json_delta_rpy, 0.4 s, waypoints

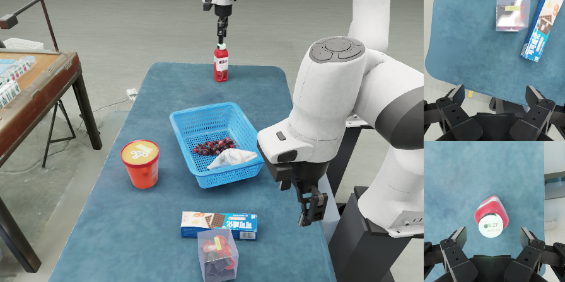R 518 -518 206, 0 0 -100, -13 -99 0, 75. L 333 457 263, 0 0 -100, 30 -96 0, 85. Camera 474 871 765, 5 -76 -64, -100 -7 1

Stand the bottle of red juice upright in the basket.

{"right": {"position": {"x": 1.0, "y": -0.9, "z": -0.9}, "rotation": {"roll": 0.0, "pitch": 0.1, "yaw": 0.0}}}
